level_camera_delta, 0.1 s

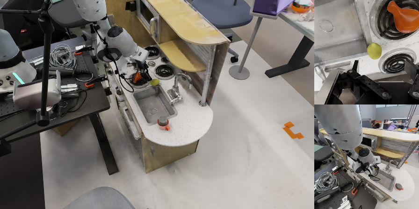R -46 855 901, 39 91 17, -22 -9 97, 87. Camera 945, 0 78 63, 100 0 0

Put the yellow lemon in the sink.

R503506499500500500501
